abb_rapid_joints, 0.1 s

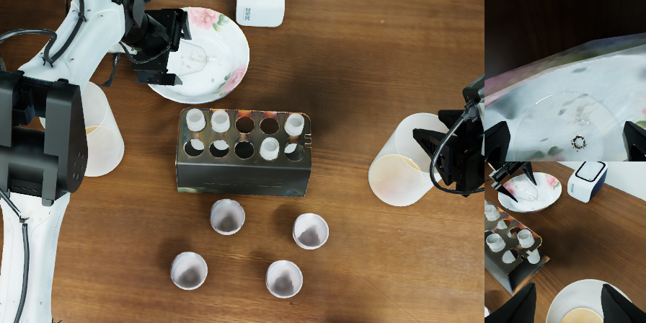R joints -31 73 55 -40 -54 -49, 319 -273 229, 67 55 -49, 62 -79 -5, 44. L joints -12 145 124 -50 22 -92, 537 83 36, 21 -43 -88, 94 -15 30, 79. Camera 4 3 856, 38 -4 -92, 1 -100 4
T_ROB_R: MoveAbsJ [-30.9,72.6,54.5,-40.0,-54.4,-48.9], vmax, fine, tool0;
T_ROB_R: g_MoveTo 44.2;
T_ROB_L: MoveAbsJ [-11.8,145.0,123.9,-50.4,22.5,-92.4], vmax, fine, tool0;
T_ROB_L: g_MoveTo 78.7;

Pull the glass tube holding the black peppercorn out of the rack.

T_ROB_R: g_MoveTo 44.9;
T_ROB_L: MoveAbsJ [-13.3,130.1,109.3,-45.2,22.6,-79.4], vmax, fine, tool0;
T_ROB_L: g_MoveTo 75.0;
